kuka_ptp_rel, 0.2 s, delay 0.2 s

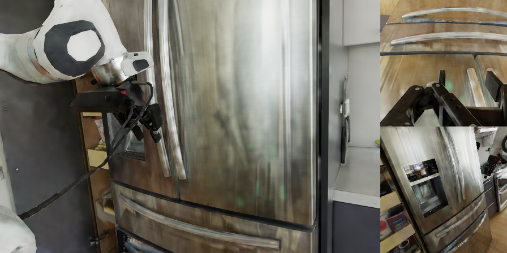R joints -4 -55 -1 -156 -1 130 2, 387 -32 272, 46 -5 -88, 12 99 1, 56. Camera -123 -424 394, 87 46 -16, 45 -89 -7

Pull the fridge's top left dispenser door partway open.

PTP_REL {A1 -0.50, A2 1.75, A3 4.15, A4 2.53, A5 -0.20, A6 3.27, A7 3.94}
GRIP(56.0)
